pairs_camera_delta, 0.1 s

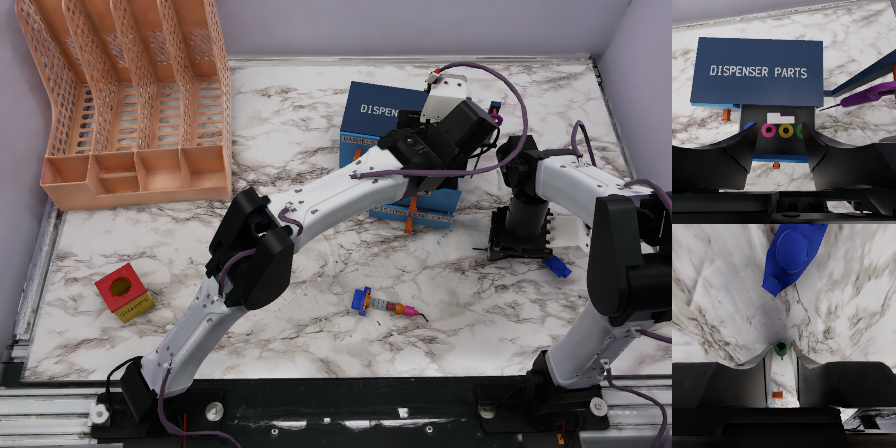R 294 44 1010, 16 52 84, -20 85 -49, 31. L 158 -127 960, 12 -44 89, 99 13 -7, 68. Camera 917, 1 -50 -87

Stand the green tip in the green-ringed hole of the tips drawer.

R: position x=+2 y=-1 z=+1 rotation rx=+0.1 ry=+0.5 rz=+0.1 grip=-1 | L: position x=+0 y=+0 z=+0 rotation rx=-0.1 ry=-0.1 rz=+0.0 grip=+1
